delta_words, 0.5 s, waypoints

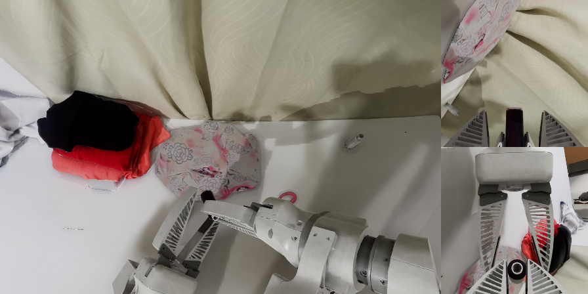R 1 478 62, -69 66 30, -58 -75 30, 23. L -17 499 77, 47 -2 88, -59 -75 30, 69. Camera 629, 2 94 35, 100 -2 0

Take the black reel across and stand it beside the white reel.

R right 1 away 1 tipaway 0 close 9 L left 24 down 2 near 45 tipaway 0 open 1
